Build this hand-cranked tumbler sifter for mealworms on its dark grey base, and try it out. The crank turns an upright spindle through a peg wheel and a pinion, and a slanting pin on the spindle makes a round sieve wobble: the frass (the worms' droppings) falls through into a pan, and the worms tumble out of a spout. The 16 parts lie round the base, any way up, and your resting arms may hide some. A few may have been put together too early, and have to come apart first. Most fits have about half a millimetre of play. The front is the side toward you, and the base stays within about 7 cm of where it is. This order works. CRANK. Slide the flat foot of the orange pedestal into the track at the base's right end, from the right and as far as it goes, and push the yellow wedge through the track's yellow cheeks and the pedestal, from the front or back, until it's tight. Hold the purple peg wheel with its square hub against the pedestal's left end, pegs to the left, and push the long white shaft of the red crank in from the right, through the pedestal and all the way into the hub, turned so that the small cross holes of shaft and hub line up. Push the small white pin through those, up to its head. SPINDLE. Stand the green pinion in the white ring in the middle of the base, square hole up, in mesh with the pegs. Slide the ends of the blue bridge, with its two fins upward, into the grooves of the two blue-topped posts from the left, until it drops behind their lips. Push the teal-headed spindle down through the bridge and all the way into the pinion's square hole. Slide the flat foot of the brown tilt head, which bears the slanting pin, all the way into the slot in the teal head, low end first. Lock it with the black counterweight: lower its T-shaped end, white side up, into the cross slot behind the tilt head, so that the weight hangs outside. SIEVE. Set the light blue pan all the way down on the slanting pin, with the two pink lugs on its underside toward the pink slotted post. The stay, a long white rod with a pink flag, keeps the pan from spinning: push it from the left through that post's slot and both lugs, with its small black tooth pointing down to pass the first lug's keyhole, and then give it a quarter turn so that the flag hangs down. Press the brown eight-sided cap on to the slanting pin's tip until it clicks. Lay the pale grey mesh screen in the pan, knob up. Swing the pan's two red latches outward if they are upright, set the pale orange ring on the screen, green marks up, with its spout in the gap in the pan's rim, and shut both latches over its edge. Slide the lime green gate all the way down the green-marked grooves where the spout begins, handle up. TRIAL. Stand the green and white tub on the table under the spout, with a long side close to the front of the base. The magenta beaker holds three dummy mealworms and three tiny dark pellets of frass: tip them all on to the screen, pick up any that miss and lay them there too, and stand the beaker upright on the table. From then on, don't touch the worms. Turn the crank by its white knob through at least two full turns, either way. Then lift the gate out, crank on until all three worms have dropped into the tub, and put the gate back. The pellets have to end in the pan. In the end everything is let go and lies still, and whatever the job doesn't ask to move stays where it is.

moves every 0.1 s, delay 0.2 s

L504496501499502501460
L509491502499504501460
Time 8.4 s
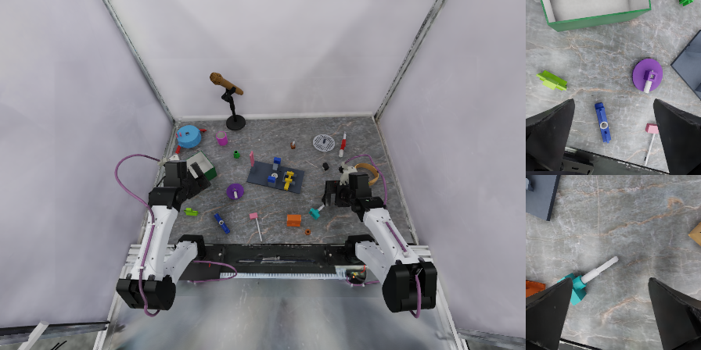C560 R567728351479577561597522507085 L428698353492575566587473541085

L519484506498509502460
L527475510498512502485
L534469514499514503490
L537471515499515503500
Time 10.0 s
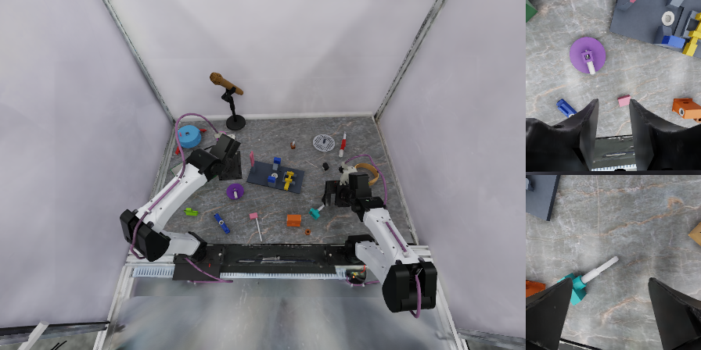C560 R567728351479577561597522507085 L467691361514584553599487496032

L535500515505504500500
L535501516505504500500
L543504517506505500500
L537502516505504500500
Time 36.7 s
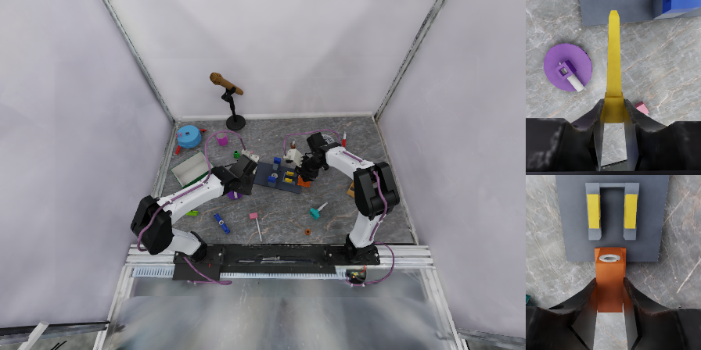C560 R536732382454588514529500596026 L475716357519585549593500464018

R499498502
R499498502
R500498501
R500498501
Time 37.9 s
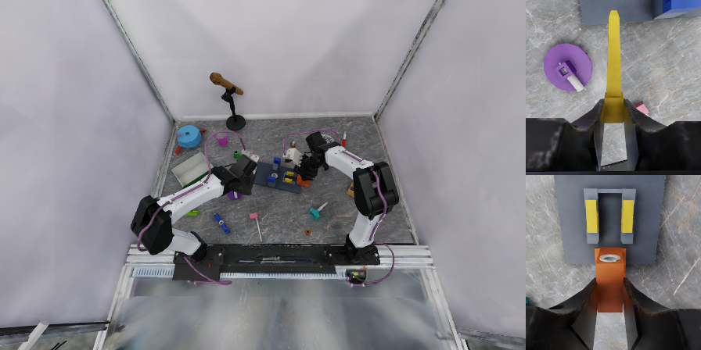C560 R535731383454587515529499596026 L475716357519585549593500464018

R500502501
R500502501
hold
hold
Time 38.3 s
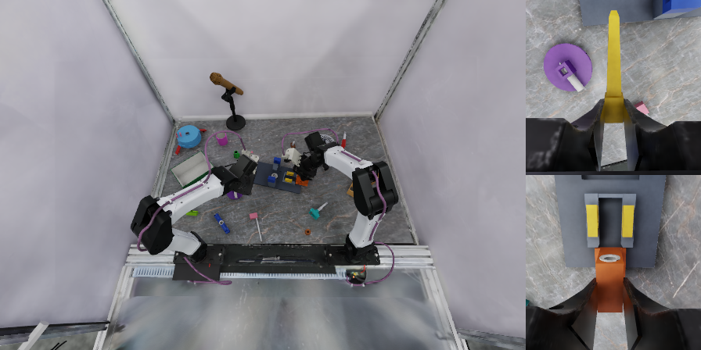C560 R534731383453587515529499596026 L475716357519585549593500464018

R500502500
R500502500
hold
hold
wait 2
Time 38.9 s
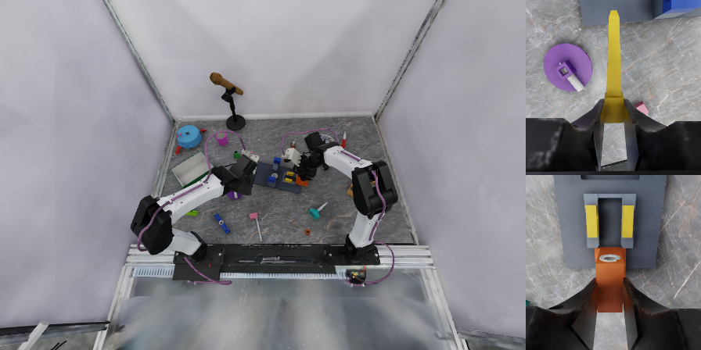C560 R534732383454587514529500596026 L475716357519585549593500464018

R499500501
R498500501
R497500501
R498500500
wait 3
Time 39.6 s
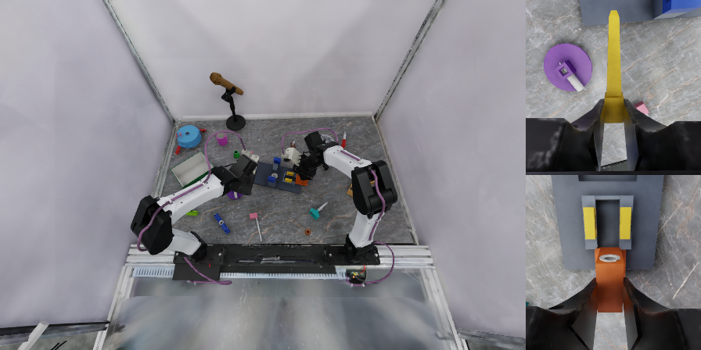C560 R534732384453587515530500596026 L475716357519585549593500464018

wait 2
R497500499
R496500500
R494500500
R494499501
R496500502
R498500502
hold
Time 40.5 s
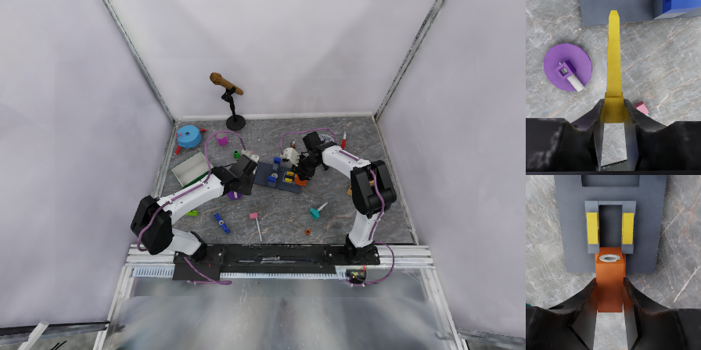C560 R532732383453587514529500596026 L475716357519585549593500464018

hold
R497500501
R494500502
R493499503
R493499503
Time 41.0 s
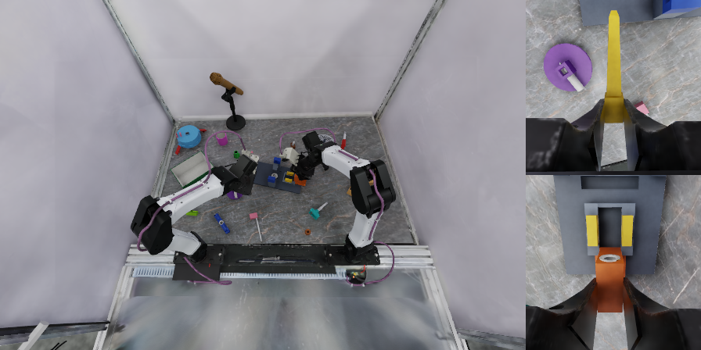C560 R531732384453587514529500596026 L475716357519585549593500464018

R493500503
R494500503
R493499503
R493499503
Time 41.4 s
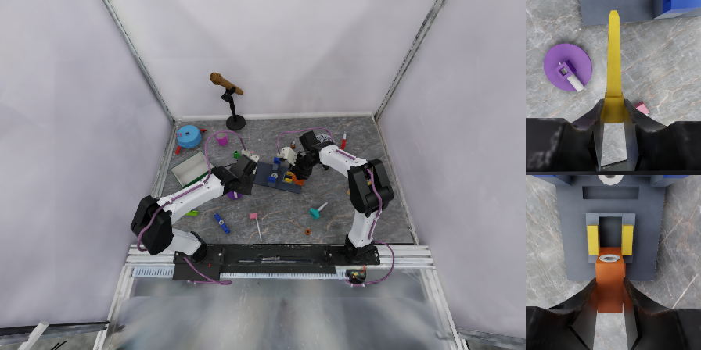C560 R529732384453587514529500596026 L475716357519585549593500464018

R494499503
R493499503
R493500503
R493500503
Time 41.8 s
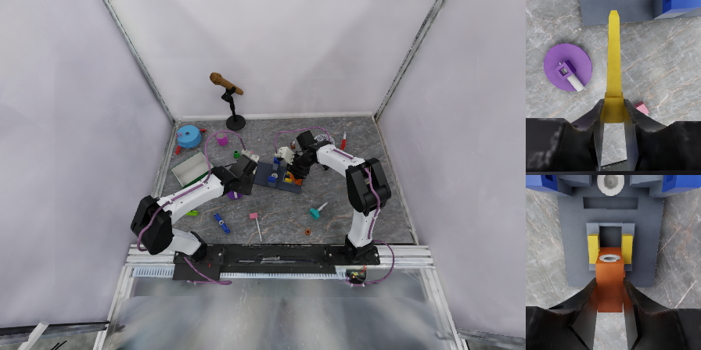C560 R526732385453587514529500596026 L475716357519585549593500464018

R493499503
R493499504
R494499503
R494500503
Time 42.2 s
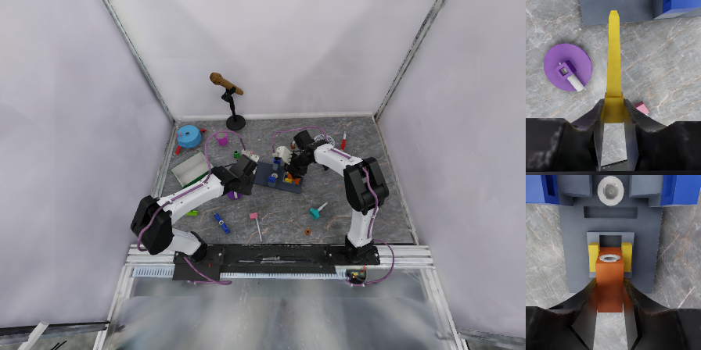C560 R524732386453587514529500596026 L475716357519585549593500464018

R494499503
R494500503
R493499504
R493500503
